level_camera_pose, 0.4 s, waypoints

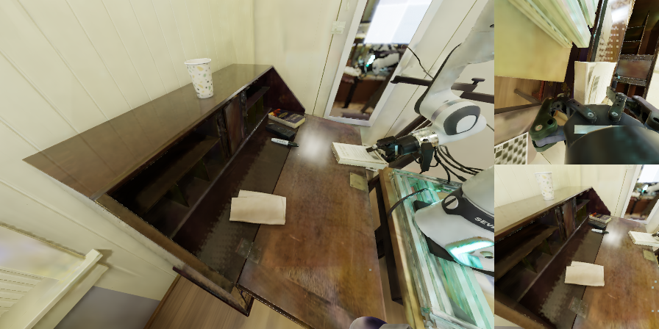R 542 497 541, -85 52 8, -52 -85 0, 88. Camera 454, -3 69 72, 100 5 0
R635624385415552508448415500088

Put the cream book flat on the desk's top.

R636618385412546508454411499044
